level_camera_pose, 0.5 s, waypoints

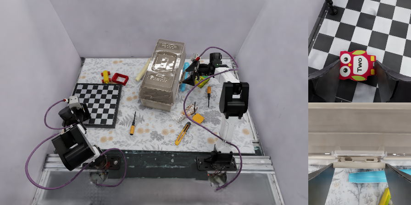R 171 813 678, -92 30 25, 26 0 97, 89. L -453 899 480, -21 47 86, 97 1 24, 60. Camera 947, -2 86 52, 100 2 0
R543703420408530525526500597089 L387725370479547586597501524060

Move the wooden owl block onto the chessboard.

R548711417405521525525499597086 L387725370479547586597501524019
